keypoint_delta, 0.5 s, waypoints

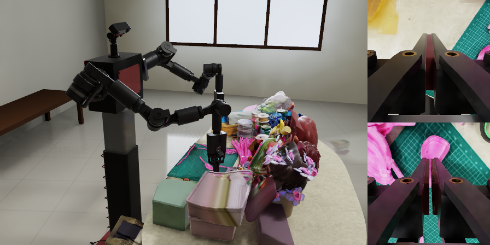R 162 860 1600, 1 100 -4, -91 0 -41, 2. L 213 779 2073, 1 100 -1, 17 -1 -99, 0. Camera 888, 0 34 94, 100 0 0

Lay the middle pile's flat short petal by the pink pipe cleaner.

R500495506517500512481500496 L500500500
